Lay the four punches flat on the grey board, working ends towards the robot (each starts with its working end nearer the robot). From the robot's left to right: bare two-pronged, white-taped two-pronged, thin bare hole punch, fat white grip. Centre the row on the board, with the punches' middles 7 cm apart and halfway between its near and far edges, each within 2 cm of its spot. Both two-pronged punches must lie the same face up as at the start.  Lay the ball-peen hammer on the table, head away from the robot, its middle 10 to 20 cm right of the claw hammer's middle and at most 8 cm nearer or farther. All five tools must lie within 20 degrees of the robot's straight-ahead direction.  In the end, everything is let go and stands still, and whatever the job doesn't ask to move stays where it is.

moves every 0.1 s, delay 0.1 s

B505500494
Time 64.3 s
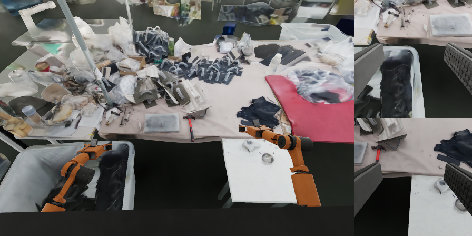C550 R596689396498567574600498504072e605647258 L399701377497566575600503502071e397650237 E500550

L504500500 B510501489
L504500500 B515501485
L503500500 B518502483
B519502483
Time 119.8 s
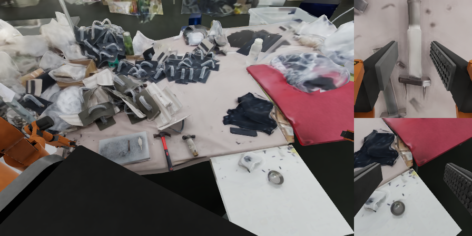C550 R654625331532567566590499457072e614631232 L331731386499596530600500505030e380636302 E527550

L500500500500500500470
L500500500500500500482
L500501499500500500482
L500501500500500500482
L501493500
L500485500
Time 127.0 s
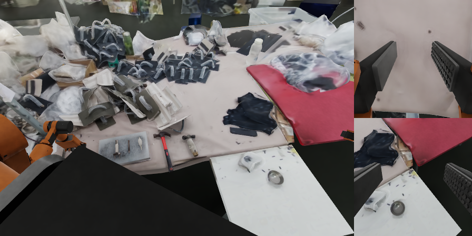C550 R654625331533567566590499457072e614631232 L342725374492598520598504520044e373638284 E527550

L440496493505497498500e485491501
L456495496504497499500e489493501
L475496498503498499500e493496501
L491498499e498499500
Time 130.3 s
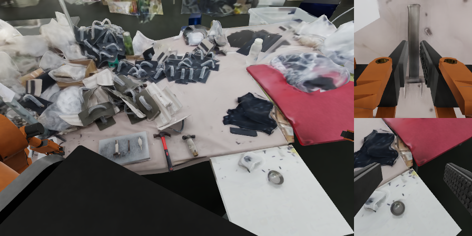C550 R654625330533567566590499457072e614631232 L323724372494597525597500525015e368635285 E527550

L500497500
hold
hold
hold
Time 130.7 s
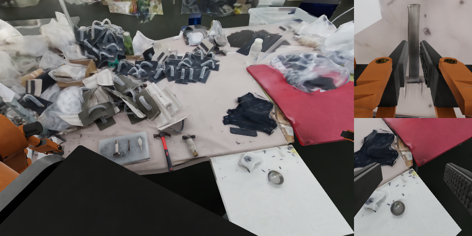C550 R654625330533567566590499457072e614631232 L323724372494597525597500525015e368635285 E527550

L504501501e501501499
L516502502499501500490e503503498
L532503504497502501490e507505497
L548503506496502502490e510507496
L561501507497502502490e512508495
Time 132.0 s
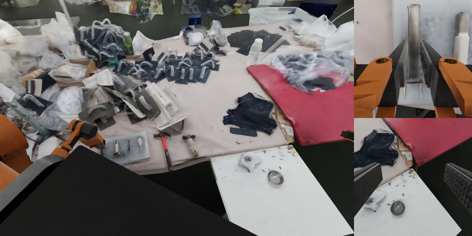C550 R654625330533567566590499457072e614631232 L387718377494597525597500523015e380642280 E527550

hold
hold
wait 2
L501506500501500500490
L501511500
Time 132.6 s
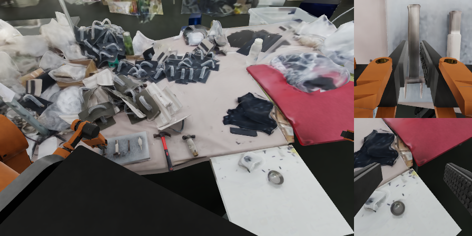C550 R654625330533567566590499457072e614631232 L387718378494596526597500523015e381642280 E527550

L501511500
L500508500
L500507500
L500506500
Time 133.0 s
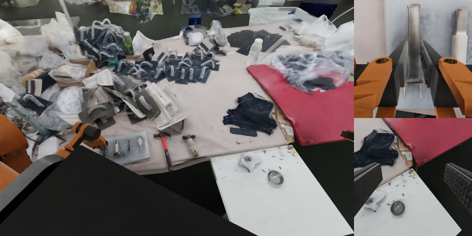C550 R654625330533567566590499457072e614631232 L387722378494596526597500523015e381642280 E527550

L501506500
L501506500
L500506500
L500503500
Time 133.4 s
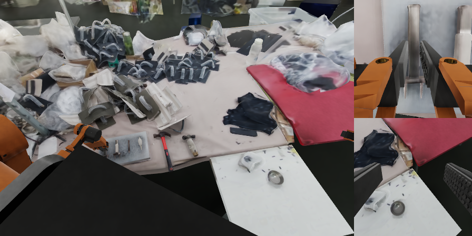C550 R654625330533567566590499457072e614631232 L387724378494596526597500523015e382643280 E527550

hold
hold
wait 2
L500501500501500500540
L500500500501500500540
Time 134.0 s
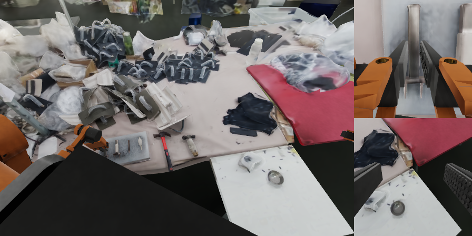C550 R654625330533567566590499457072e614631232 L387725378494596526597500523018e382643279 E527550

L500500499500500500540
L500500500500500500535
L500491500500500500521
L500481500500500500512
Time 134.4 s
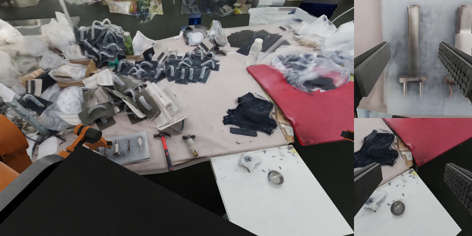C550 R654625330533567566590499457072e614631232 L387723378494596526597500523067e382643279 E527550

L500477500
L500476500
L500477500
L500477500
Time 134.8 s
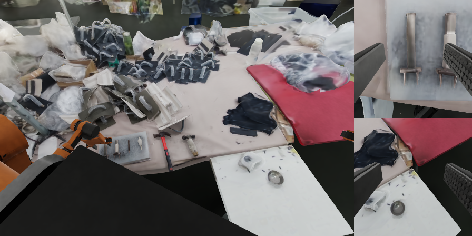C550 R654625330533567566590499457072e614631232 L388714377494596526597500523070e381642280 E527550

L500477499
L500477500
L500487500
L499497500e505502500
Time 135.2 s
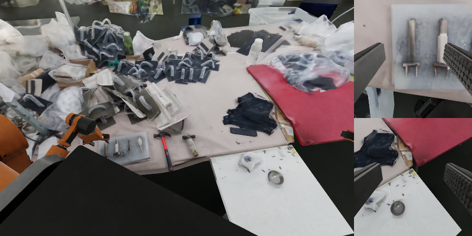C550 R654625330533567566590499457072e614631232 L388705377494596526597500523070e380642281 E527550

L499500500e506502499
hold
hold
hold
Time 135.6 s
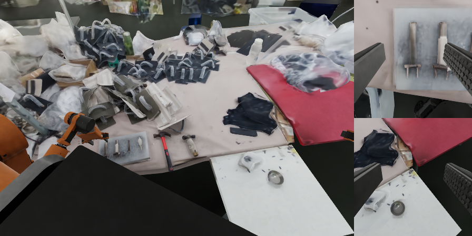C550 R654625330533567566590499457072e614631232 L387705378494596527597500523070e380642281 E527550

hold
hold
hold
hold
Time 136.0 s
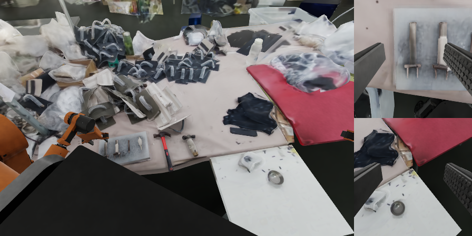C550 R654625330533567566590499457072e614631232 L387705378494596526597500523070e380642281 E527550

hold
hold
hold
hold
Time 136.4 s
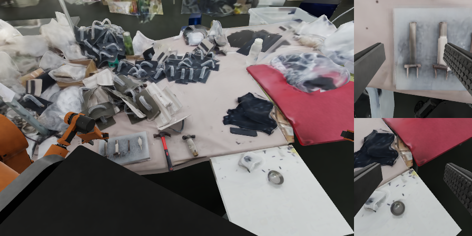C550 R654625330533567566590499457072e614631232 L387705378494596526597500523070e380642281 E527550

hold
hold
hold
hold
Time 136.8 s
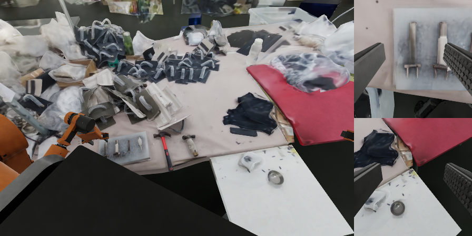C550 R654625330533567566590499457072e614631232 L387705378494596526597500523070e380642281 E527550

done
